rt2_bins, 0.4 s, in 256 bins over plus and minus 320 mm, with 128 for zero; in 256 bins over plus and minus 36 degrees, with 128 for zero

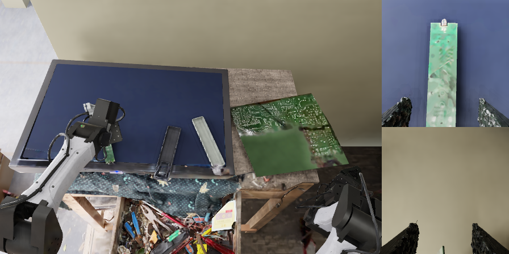R 373 -614 85, 64 -76 -5, -11 -2 -99, 47. L 487 236 146, 53 18 -83, 31 -95 -1, 59. Camera 17 6 969, 52 -6 -85, -2 -100 5

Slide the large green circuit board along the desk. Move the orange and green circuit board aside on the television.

0 138 143 127 128 128 148 129 127 128 113 128 126 128 96
